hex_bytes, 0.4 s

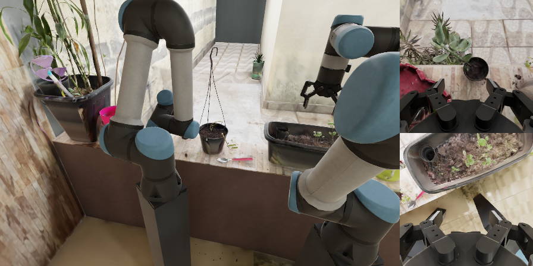R 433 357 703, 0 100 -2, 80 -1 -60, 85. L -117 621 1012, 11 85 52, 98 1 -21, 78. Camera 712, 0 55 84, 100 0 0

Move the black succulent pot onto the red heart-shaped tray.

8008008008008008000008488A385A8D6789679144
